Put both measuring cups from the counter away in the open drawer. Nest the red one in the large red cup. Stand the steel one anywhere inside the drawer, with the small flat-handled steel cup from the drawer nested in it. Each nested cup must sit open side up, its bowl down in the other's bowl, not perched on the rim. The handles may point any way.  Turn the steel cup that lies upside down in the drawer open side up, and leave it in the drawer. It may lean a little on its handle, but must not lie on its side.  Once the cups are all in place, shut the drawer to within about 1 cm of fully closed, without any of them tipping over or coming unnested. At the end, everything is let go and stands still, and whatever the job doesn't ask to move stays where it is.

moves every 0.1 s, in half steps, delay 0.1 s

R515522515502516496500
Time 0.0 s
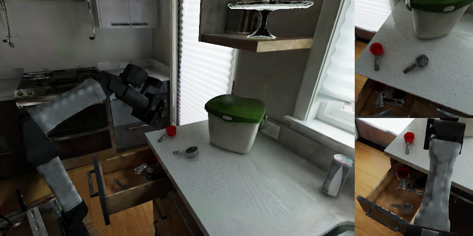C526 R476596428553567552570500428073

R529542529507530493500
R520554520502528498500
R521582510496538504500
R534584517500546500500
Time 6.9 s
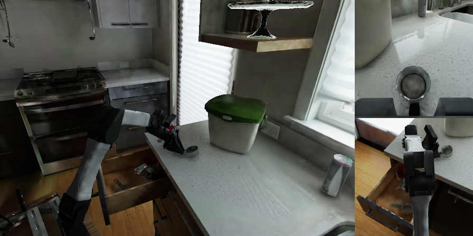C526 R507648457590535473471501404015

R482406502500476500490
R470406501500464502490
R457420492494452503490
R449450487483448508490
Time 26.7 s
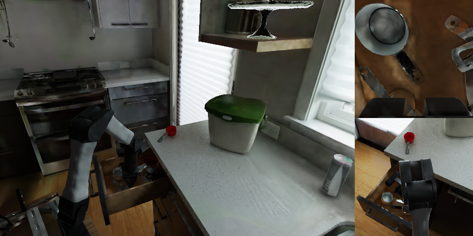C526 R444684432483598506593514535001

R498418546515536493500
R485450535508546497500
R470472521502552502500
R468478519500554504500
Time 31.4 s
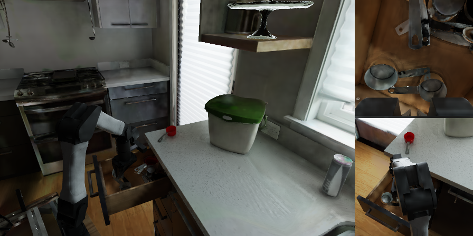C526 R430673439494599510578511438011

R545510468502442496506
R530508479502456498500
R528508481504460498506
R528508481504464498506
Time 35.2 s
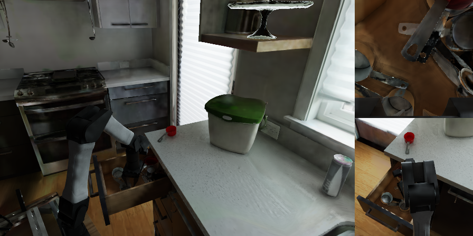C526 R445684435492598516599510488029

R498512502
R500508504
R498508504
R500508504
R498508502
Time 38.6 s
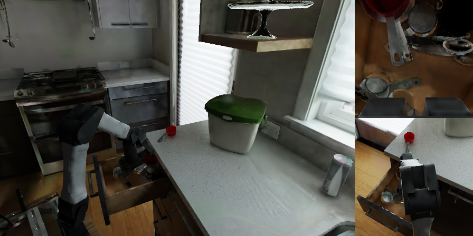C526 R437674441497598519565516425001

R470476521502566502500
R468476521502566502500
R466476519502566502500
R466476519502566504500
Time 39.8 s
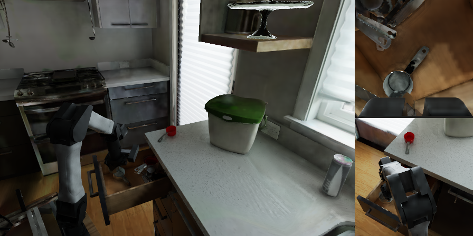C526 R419671450505599512489513401001

R498476520506528497500
R494474522506528497500
R494472524506528497500
R494470525506528497500
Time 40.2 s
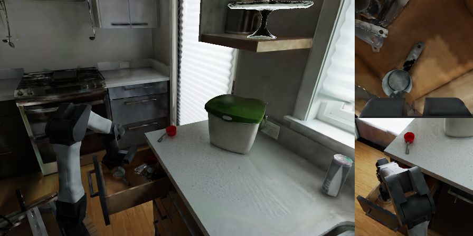C526 R417671451506599510477511403001

R498470526508522497500
R503472526511516495500
R508474521509512495500
R508474519509508495500
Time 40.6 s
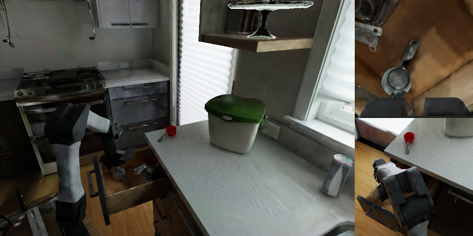C526 R416670452506599509469511405001

R506474519509506495500
R506474519509504495500
R505476515506504497500
R503480510506502497500
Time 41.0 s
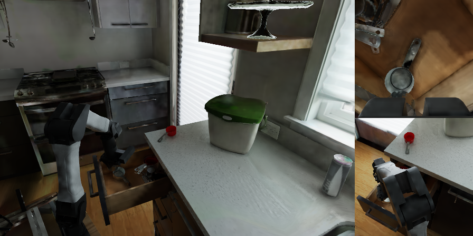C526 R416669453508599511467513406001

R501488506
R502496502
hold
hold
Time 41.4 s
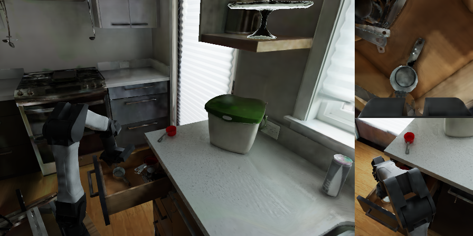C526 R416667454509599513467515407001

hold
R515510495497500494500
R527520493491502485500
R537528490488504479500
R544536486486504475500
R533536487486504483500
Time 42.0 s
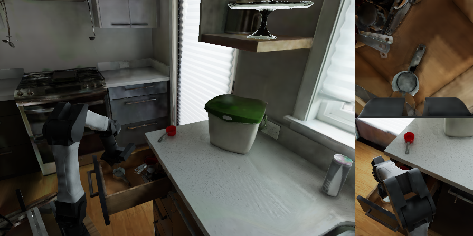C526 R420668454516598512467517407001

R521534488487502489500
R509538493488502497500
R500542496490500501500
R496550500489500505500
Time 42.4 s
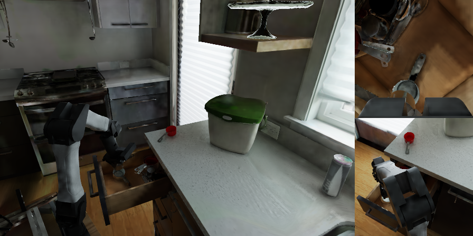C526 R423670453522597509467516407001

R494552499489500507500
R490550497489500507500
R488546497491500509500
R488542497493500509500
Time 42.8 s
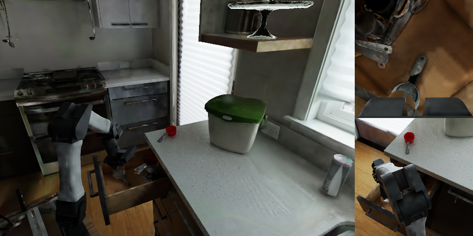C526 R423674454522597508467515407001

R486542497491500509500
R487544493491500509500
R487546493491500511500
R487540493491500509500
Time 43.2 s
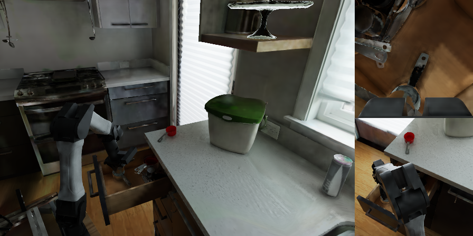C526 R422676455520598508467514407001

R489536487489500509500
R491532487491500507500
R491528489491500507500
R491528489491500505500
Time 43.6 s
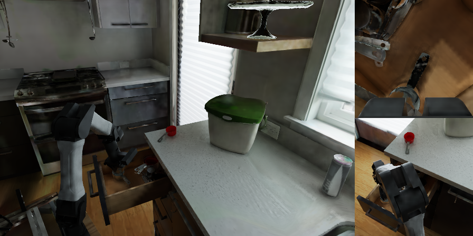C526 R421678456519598508467514407001

R493528487491500505500
R495522489493502505500
R497514494
R496508496
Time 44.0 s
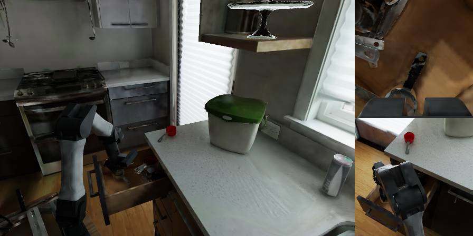C526 R420680455517598505467510406001

R498506496
R500504496
R500504496
R501504494
R500502496
R500502496
R498502496
R498502496
R500502496
R500502496
R498502496498500500516
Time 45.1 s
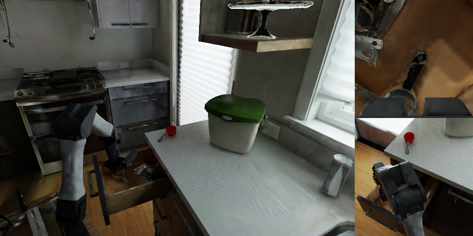C526 R420681455516599505466510407001

R498502496498498500516
R500502496498500500512
R500502496
R500502496
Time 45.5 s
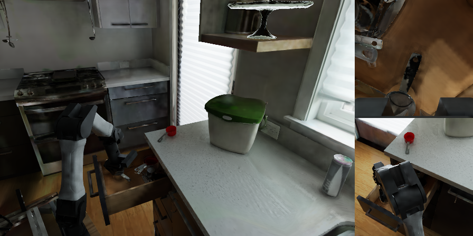C526 R420681455516599505466510407019

R500502496
R503458508504498498500
R508414523508498497500
R536396548513486485500
R566382585524474476500
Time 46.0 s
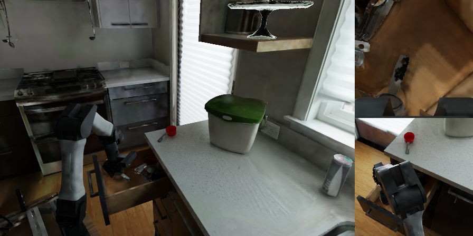C526 R420679451515599497466502406018

R591384593527464466500
R605392578520460460500
R608400567514456455500
R606404564512454455500
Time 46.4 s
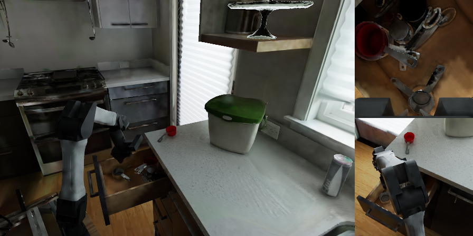C526 R431666463526596510481516403018

R606412562510454455500
R607418561508454455500
R599428554504456454505
R592436547502458456505
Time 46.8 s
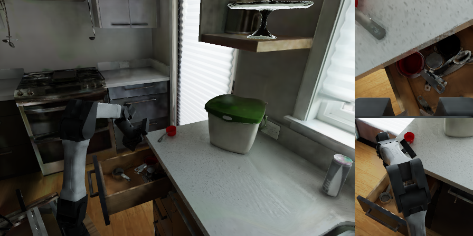C526 R445654473540588525506525403019

R569448533499468466500
R569448533499466466500
R575444539504464462500
R579450540502460458506
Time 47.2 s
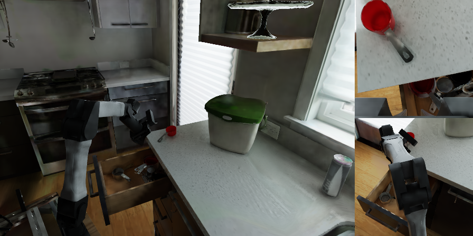C526 R455649479548581534527524407022

R576460529498460458506
R570466525496458457508
R564470522496458459505
R544486506493468471500
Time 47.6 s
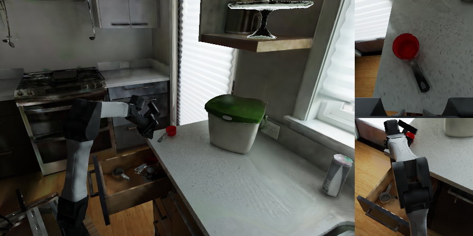C526 R466642486555567549548522415030

R534498501490470475505
R530498505492470475505
R531492509496472476500
R522496502494480483500
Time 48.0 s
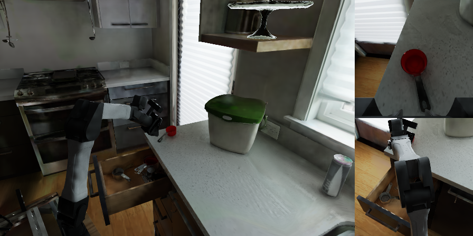C526 R472641489556560557562515423036

R520500500493482485506
R520496504495484485506
R522498504497484486500
R522500502497484486500
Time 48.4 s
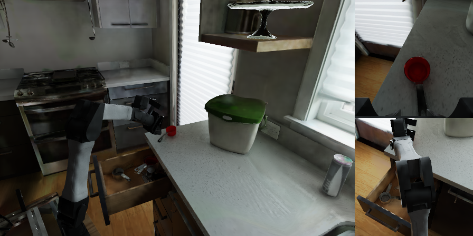C526 R474639490555556562570511429041

R522504502497484486500
R520504502495484485500
R514504499495488489500
R510506497495492493500
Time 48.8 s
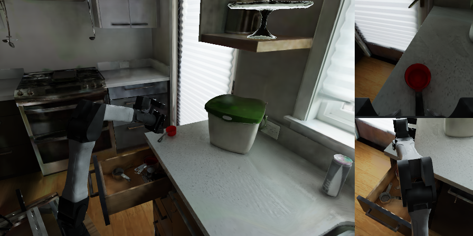C526 R477638492554552566575507434041

R508506497496496496500
R508506497
R509506495
R509506495
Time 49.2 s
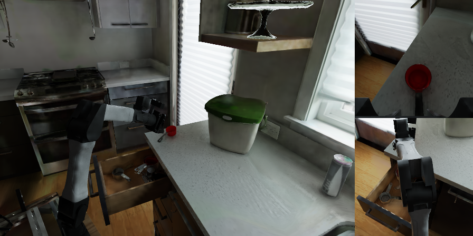C526 R477638492554551567576505435041

R508506497
R506502499
hold
hold
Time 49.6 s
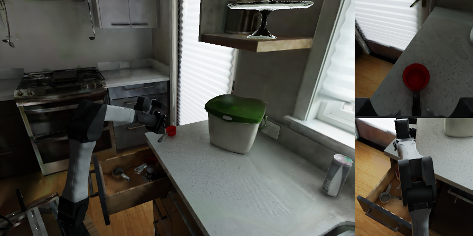C526 R478639491554552567576504435041

hold
R509512509500500496500
R521524516499500490500
R523540516495502489500
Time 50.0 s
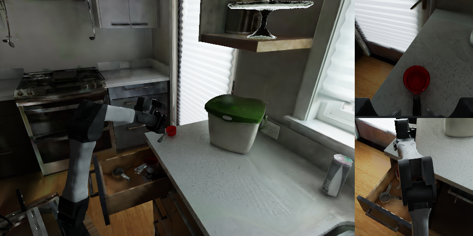C526 R479639493554549568577503436041

R523546510491502489500
R520538504493504493500
R516530502495504493500
R510514499496504496500
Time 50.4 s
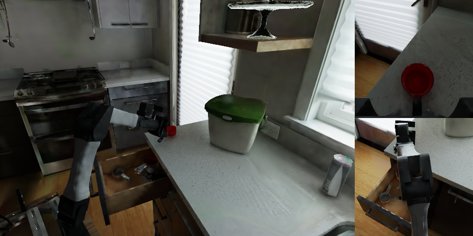C526 R481647495555549567578499437041

R508506497
R507502495
R507502495
R507500495
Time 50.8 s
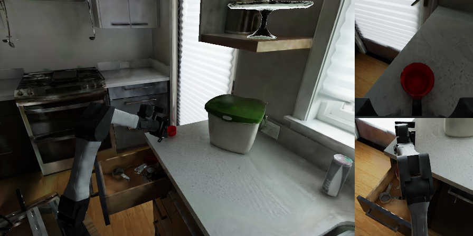C526 R482648495556549567578498437041

R505502494
R504502496498504500491
R502502498498502500491
R502500498500502500482
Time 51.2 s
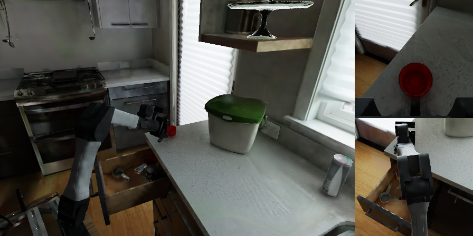C526 R482648495557549566577497436033

R500498500500500500482
R500496502500500500483
R500496502502500500488
R500496502502500500493
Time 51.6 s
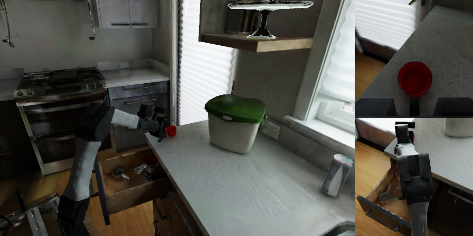C526 R482649495557550565576496436014

R500496502502500500493
R500496502502500500494
hold
R501448506506500499490
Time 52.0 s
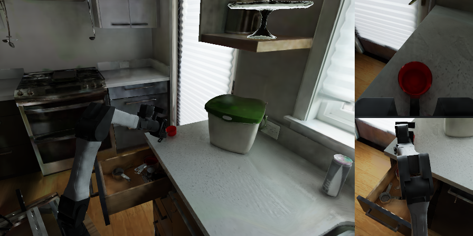C526 R482649495557550565576496436014

R503400510510500497490
R478398494508502501490
R456398482510504503490
R452400481512504503490
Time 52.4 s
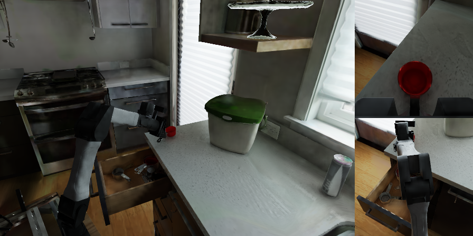C526 R481647492556556561576495435014

R438406478514506503490
R422426472511506507490
R415446464507508511490
R413452460507508513490
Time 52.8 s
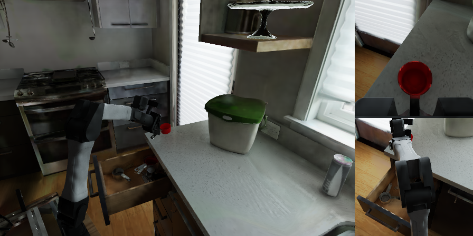C526 R472640487555558560575497434014

R416454458507510513490
R418450458509512513490
R417456462509514515490
R417464460508514517490
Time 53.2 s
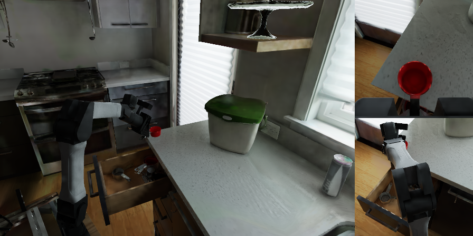C526 R459639480552566554572499431014

R419472460506514517490
R427496463504516520490
R435512470502518524490
R442524472499518526490
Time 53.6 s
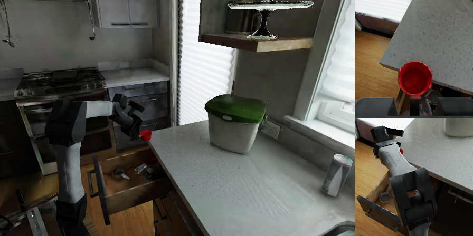C526 R447641473549573548568502427014

R454540481499520530490
R463550490499518530490
R468560495497516530490
R472550495496510524490
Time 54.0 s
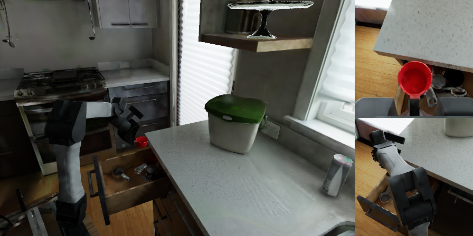C526 R442647470544580541560508420014

R476546494494508522490
R482536496496506520490
R486536497498506518490
R488534497498506516490
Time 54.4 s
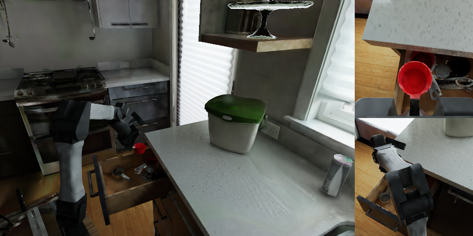C526 R440654469538585536556510418014

R486528497499506514490
R488524499499504514490
R488522499499504512490
R490522499499504512490
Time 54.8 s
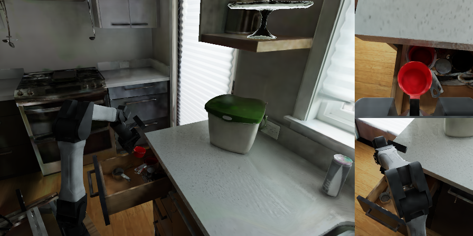C526 R439658469535588533554511416014

R490522499499504512490
R490518499499504510490
R492510499501502508490
R492504501501502506490
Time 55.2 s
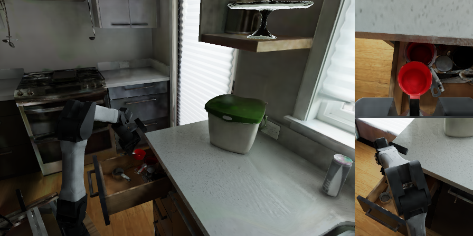C526 R439661469532589531552511415014

R492502499
R494502499
R494502499
R494502499
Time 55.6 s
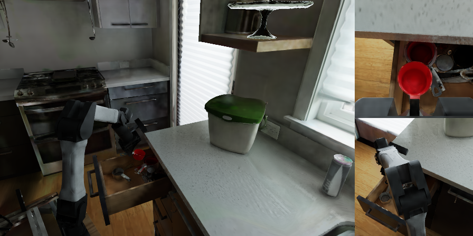C526 R438661469531590532551512415014

R496502500
hold
hold
hold
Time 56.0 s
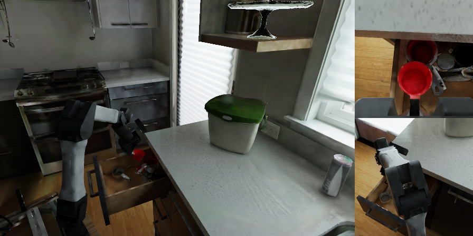C526 R438661469530590532551513415014

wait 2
R519512510501502488490
R538522520502504478490
R554532521499506470490
R561538516495506465490
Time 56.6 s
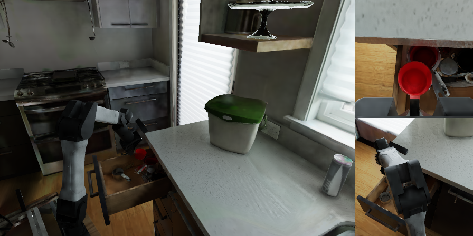C526 R440663472535587534550514415014

R565536514493506463490
R563530512493506463490
R552520507493504469490
R536508499494502477490
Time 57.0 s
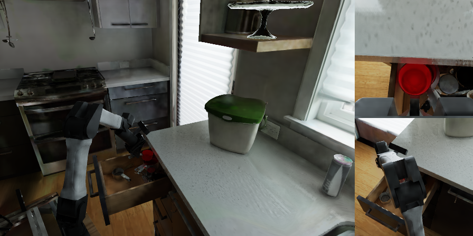C526 R448669476548581533549507413014

R522500496493500485490
R515508495493500489490
R510520497493500493490
R508526497492498495490
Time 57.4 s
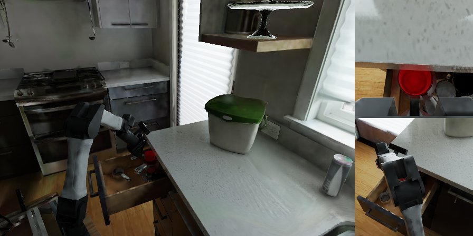C526 R450671476553579531548503412014

R508518499494498495490
R506514499494498495490
R506514499494498495490
R506520499494498495490
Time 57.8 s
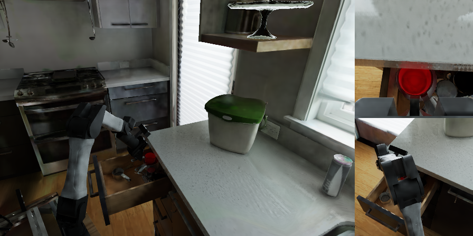C526 R451674476553580530548501412014

R504520498494498497490
R504518498494498497490
R504512498494498497490
R504508500
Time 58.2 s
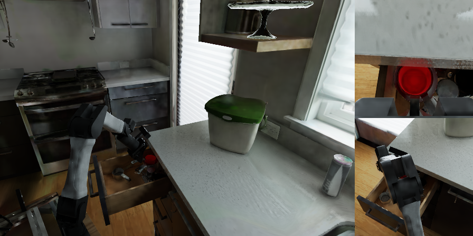C526 R451677475552580528548500412014

R506502503
R506498503
R506498503
R506498503
R506498503
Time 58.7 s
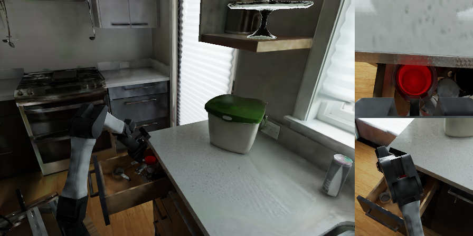C526 R450678475552581528548499412014

R506496505
R506494505
R503492506
R503492506
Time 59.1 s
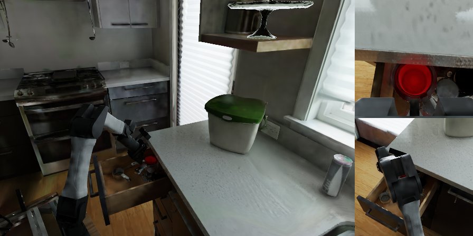C526 R451679474552581527549497413014

R503492506
R501492508
R501494506
R500496504
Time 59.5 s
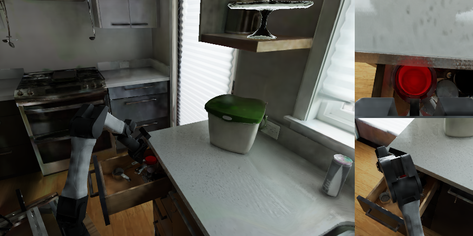C526 R451678475553580527549497413014

hold
hold
R500500500502500500514
R500500500502500500510
R500500500500500500509
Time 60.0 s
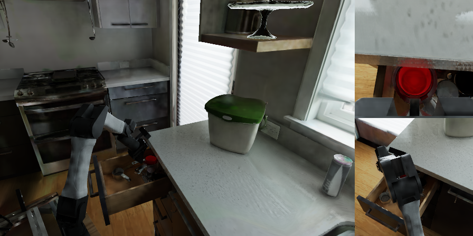C526 R451678475553580527549498413021

hold
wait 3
R494464495504496496500
R489428491509494495500
R496424480513480487500
